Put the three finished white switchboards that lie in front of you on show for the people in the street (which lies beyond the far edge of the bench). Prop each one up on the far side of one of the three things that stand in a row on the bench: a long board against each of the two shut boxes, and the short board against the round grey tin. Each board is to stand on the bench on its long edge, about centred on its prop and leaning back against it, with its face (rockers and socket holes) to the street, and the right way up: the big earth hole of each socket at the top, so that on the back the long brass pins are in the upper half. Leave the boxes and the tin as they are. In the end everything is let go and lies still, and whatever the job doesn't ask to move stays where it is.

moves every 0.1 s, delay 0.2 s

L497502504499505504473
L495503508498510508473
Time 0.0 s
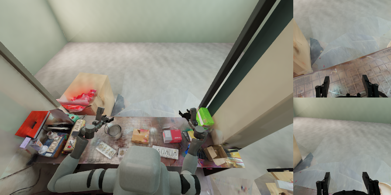C550 R584730400479528594598501521070e570750272 L414729382524559577595502469071e367711260

L484510515496515511482
L478515520495520513500
L471519514493521514500e493406524
L468521505492521514500
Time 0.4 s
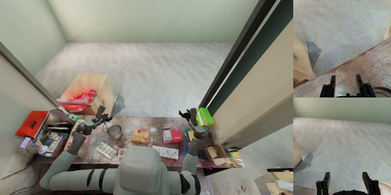C550 R584730400479528594598501521070e570750272 L413731387532563570587511451044e364697263

L474525493492523511500
L476525484492523510500
L479524474492523507500
L483521468492524506500
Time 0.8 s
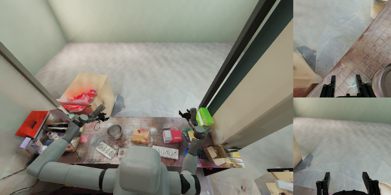C550 R584730400479528594598501521070e570750272 L404739387542574552562518424043e364670272

L485521461492524505500
L487521456493524504500
L490521451493524503500
L493520447494525502500
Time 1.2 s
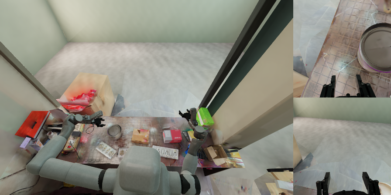C550 R584730400479528594598501521070e570750272 L398748370551583524525513404043e365667275

L495518445495525501500
L497518445495525500500
L499518447495525499500e501495501
L501518449496526499500e503488507
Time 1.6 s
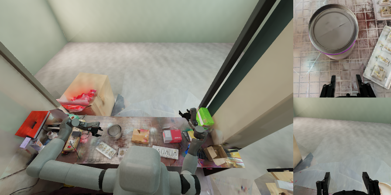C550 R584730400479528594598501521070e570750272 L395756347552585497487505401043e364669274

L499517459496522500500
L500516470496518499500
L500511484498513499500e507489521
L499508493499509500500e509485523
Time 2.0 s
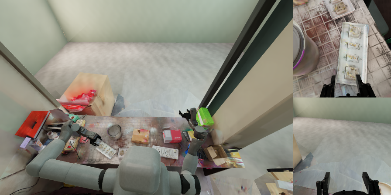C550 R584730400479528594598501521070e570750272 L395762331550584477457501410043e365667276

L498504497498504501500
L499503498
hold
hold
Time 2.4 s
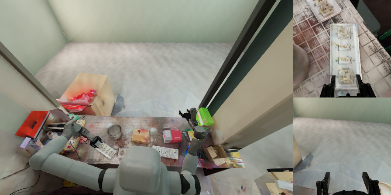C550 R584730400479528594598501521070e570750272 L394764329548583472450500413043e367664281

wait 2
L501502500
L503505499
L503504498
L502505498
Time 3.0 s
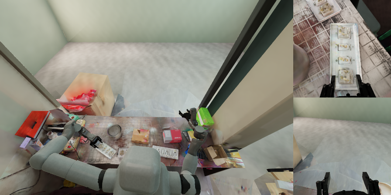C550 R584730400479528594598501521070e570750272 L394765329548583472450500413043e367664282

L501507499e502498505
L500508499e502499506
L499508498
L499507499
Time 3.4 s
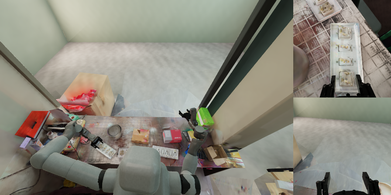C550 R584730400479528594598501521070e570750272 L395767329548583472450500413043e367664282

L500505500
L500505500
L500505500
L500505500
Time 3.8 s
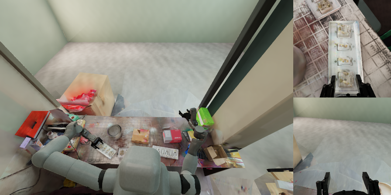C550 R584730400479528594598501521070e570750272 L395770328548583472450500413043e368665284

L500505500
L499505500
L499505500
L500506500
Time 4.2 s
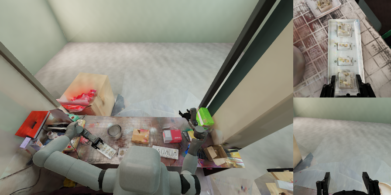C550 R584730400479528594598501521070e570750272 L395771328548583472450500413043e368666285

L500500500
L500500500500500500500
L500500499
hold
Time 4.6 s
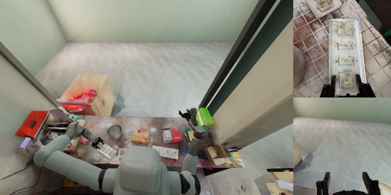C550 R584730400479528594598501521070e570750272 L395772329548583472449501414042e368666285

L500501500500500500479
L500501499500500500479
L500501500500500500487
L500501500500500500489
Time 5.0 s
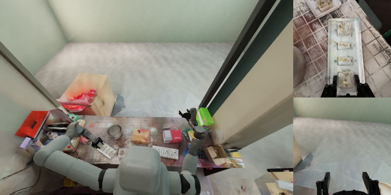C550 R584730400479528594598501521070e570750272 L395772329548583472449501414034e368666285

L500501500500500500489
L500501500500500500489
R493499494499497501468 L500494500
R486499489498494503468 L500488500
R477497480498492503479 L512468502507504495490
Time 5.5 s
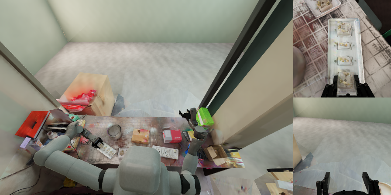C550 R583730399478528593597502523060e570750271 L395771329548583472449500414034e368666283

R471497474497491502495 L524453502514508489490
R467497471497490502500 L539449509518509487490
R466497471497489501500 L546452514518507487490e499489474
R466497471497489500500 L552457518518505488490e500492481
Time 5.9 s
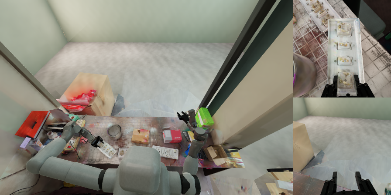C550 R571728390465530588593507535039e571751267 L403756329555581479443518420034e366664275

R466497471497489500500 L552463518517503490490
R465498471497488500500 L555468522517502490490
R465498471496487499500 L555471525518501490490
R466498471496485499500 L557474528518500490490e492534494
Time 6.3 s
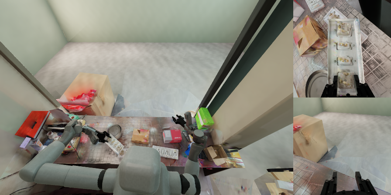C550 R558727381452533581588510547039e573751263 L422743335566575493444542429034e365664268

R466497472496485498500 L558477529518500490490e492550499
R466499473495484497500 L559479532520499490490
R465498472495482497500e530485503 L558481533520498490490
R468498475495482497500e534481508 L559483535520498490490e516593517
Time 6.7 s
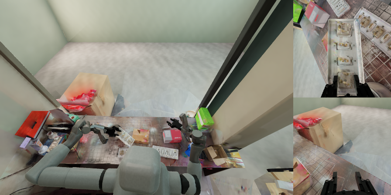C550 R544726370437538568576512564039e579749261 L444735347575565511451565442034e363679267

R472501479495483495500 L559482538521497490490
R474502483495483495500 L558486537523496491490
R475502485495483496500 L556490536524496492490
R481503491495485497500e526474522 L545494526520497493490
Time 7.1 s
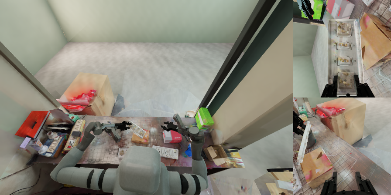C550 R528726359423546543555516582039e591741265 L469730364580548536464587466034e370714273

R485503496496488497500e525472521 L532496519517497494490
R494505501497493496500 L517499510512497496490
R495503501498494497500 L509501503507498497490
R497501501499497499500 L503500501503499499490
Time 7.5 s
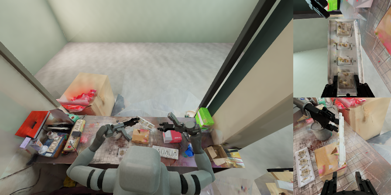C550 R522727356418551528542519589039e599734272 L482729372581531549471595487034e379727276

Re506494501
Re505495499
R502502500
hold
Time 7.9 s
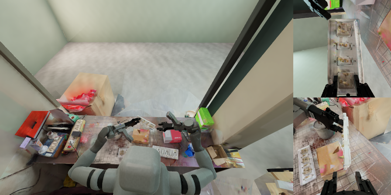C550 R521728357418552524539520590039e601731274 L483729372581528551473596490034e380730275

hold
hold
hold
hold
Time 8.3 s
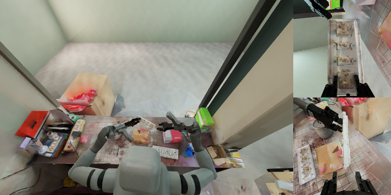C550 R521728357418552524539520590039e601731274 L483729372581528551473596490034e380730275

R492506503
R484513506501499501500
R477516506
R476516506e493504506
R478511504e496501506
R484509502
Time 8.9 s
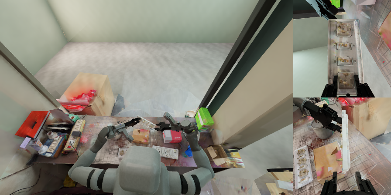C550 R514734360417551524538520590039e598733276 L483729372581528551473596490034e380730275

R489505502
R493503502
R497501501500500500469
R498500501500500500469
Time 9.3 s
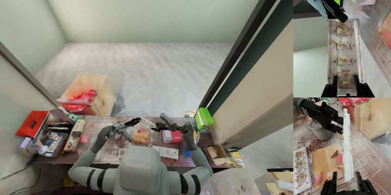C550 R509736360418551523538520590039e596734277 L483729372581528551473596490034e380730275

R499500501500500500480
R499500500500500500490
R499499500500500500490
R499499500500500500490
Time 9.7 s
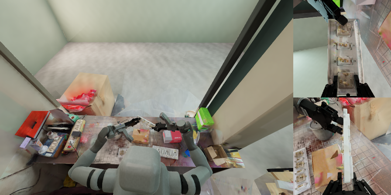C550 R509736360417551523538520590020e596734278 L483729372581528551473596490034e380730275

hold
hold
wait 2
L500500499500500500514
L500500499500500500510
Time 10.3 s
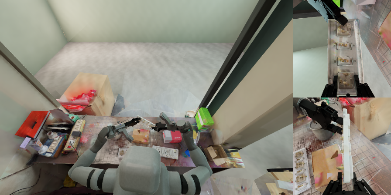C550 R509736361418552523538520590020e596734278 L483729372581528551473596490034e380730275

L500501500500500500507
L499502501
L499502501
hold
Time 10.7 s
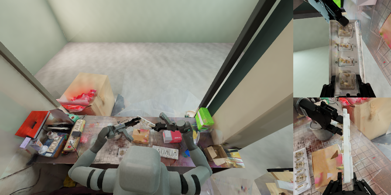C550 R509736361418552523538520590020e596734278 L483729372581528551473596490043e379729275

L494500497
L490497493
L486495484495503498500
L485495477490505496500
R493494508494492498490 L500504469484506497500
R485488515489483495490 L518511461480507496500
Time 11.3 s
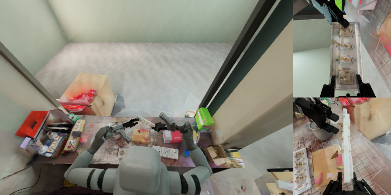C550 R509736360418552523538520590020e595731283 L478727367584528546477596484043e376726272

R472479531490480493490e482442582 L534515459479507497520
R461474539491480493490e463432584 L540519460480506499520
R453477540495482494490 L546516461482505499513
R448482538498484495490 L547516462482505500500
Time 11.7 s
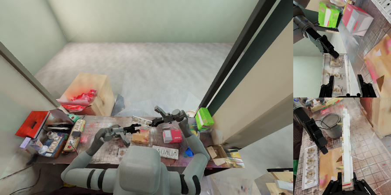C550 R498731368419558491514534593020e588715304 L488733351588538529477588458061e376725272

R445494532502487496490 L548516463482504501500
R447503533506491494490 L548516465483502502500
R445514523509494496490 L549517466483500503500
R447524521515496495490 L550518466483499504500
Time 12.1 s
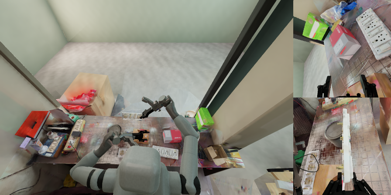C550 R479727380423559475497535594020e569693324 L504740338587545517473575440063e383732277

R446532509516498499490 L550519467482497507500
R447539502517500500490 L549520468481494509500
R455546494519502500490 L543518473483491509500
R457549488521504500490 L537520477484489510500e543509526
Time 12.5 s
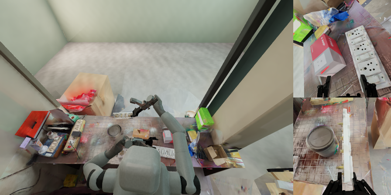C550 R458737388427567486494514599020e549688327 L522750326581557509471554421063e398742284

R472544484518504500490 L525518484487489509500e534504521
R483539484515504500490 L515515491491489508500
R493527490511504500490 L507511496494492505500
R497519491506502499490 L504508497496495503500
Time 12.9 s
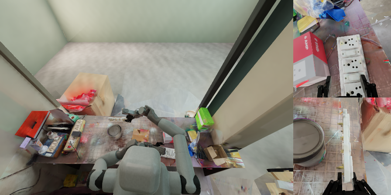C550 R443753387428568512501484599020e551698326 L533758318570570509480532407063e414746292

R500509497503501500490 L501505500498497502500
R501504499
R501502500
R501502500
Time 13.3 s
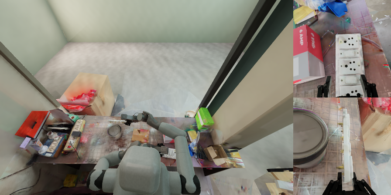C550 R441759385429567519504476597020e554702325 L535761317567574510485527405063e418747293

R501502500
hold
hold
hold
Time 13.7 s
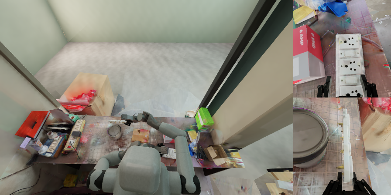C550 R441760385429567520504476597020e555703325 L535761317567574510485527405063e419747293

hold
R500502495 L499506498498500501500
R500505489 L498512496496500501500
R500509485 L499517496496500501500
R501511485501500499490 L499519498
R501511488502500499490 L499516499
R500510491503500500490 L499512498
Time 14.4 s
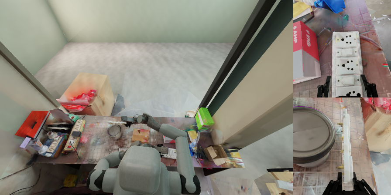C550 R441762380429567521504475597020e557705324 L534766317566575508485523404063e418748291

R500507496503500500490 L499507499
R500505497503500500490 L499505499
R500502499 L499504500499500500480
R500501498 L499504500499500500480e501503494
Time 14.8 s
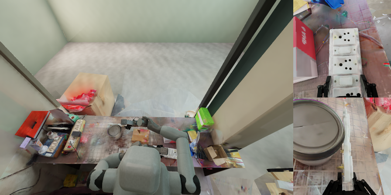C550 R441765378429566524504470595020e558707323 L534769316566575508485523404063e418749288

L498504500499500501487e501503494
L498504499499499501488
L498504499499499501488
L498504499499499500488
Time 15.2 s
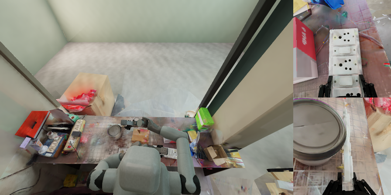C550 R441765378429566524504470595020e559707323 L535769316566575508485524404056e418749287

L498504499
L498504499
L498504499
L498504499
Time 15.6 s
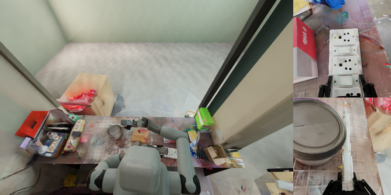C550 R441765378429566524504470595020e559707323 L535769317566574508486524404056e418749286

L498504499
L498504499
L498504499
L498504499
R500502500500500500520 L498504499
R500503500500500500520 L498504499
R502500500500500500515 L498504499
R504498499 L498504499
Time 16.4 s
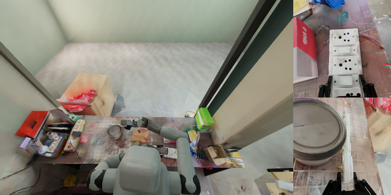C550 R441765378429566524504470595029e559707323 L535769317566574508486524404056e418749286

R512490497 L497493499501504501490
R519482496 L497482499503507500490
R524474496502495500500 L493474500510515498490
R524472495504490500500 L489473499514521497490
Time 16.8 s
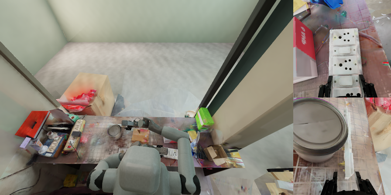C550 R444764376429567524504470595038e562706322 L534768316566575506482524404056e417748288

R530462499508483500500 L482475502516522498490
R536454499511478500500 L480475503517522498490e465470524
R542448502515477499500 L478474504517522499490e463465524
R543447499516477499500 L476475507518522500490
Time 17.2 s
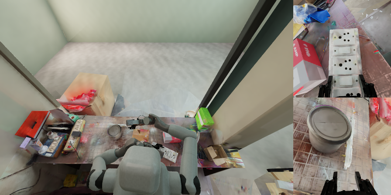C550 R454751372425565514486464592038e574699321 L529758315570571499457541419056e409742295

R542446495516478499500 L476475506518522499490
R542447493517479499500e527481488 L475475507518521499490
R540449489518479498500e525484487 L475475508518520500490e472461513
R539452486518480498500 L476474509518520501490e474457514
